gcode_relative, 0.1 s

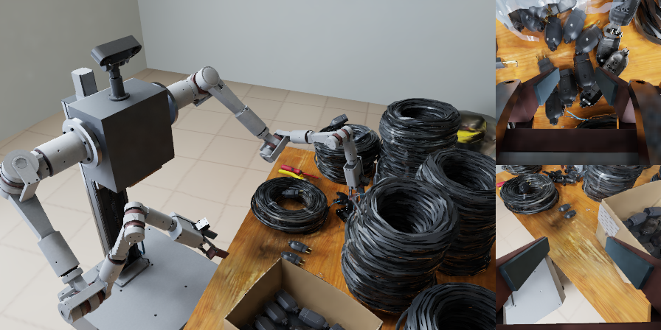R 529 -85 234, 33 62 -71, 88 -47 0, 77. L 726 518 93, 26 12 -96, 8 -99 -10, 54. Base. Camera 1117 -758 1133, -49 67 -56, 81 59 0

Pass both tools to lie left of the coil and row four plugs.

T1 G91 G1 X0.0 Y0.0 Z0.0 A0.0 B0.0 C0.0 S77.7
T2 G91 G1 X0.6 Y22.2 Z-9.2 A-1.6 B-1.1 C6.1 S54.9
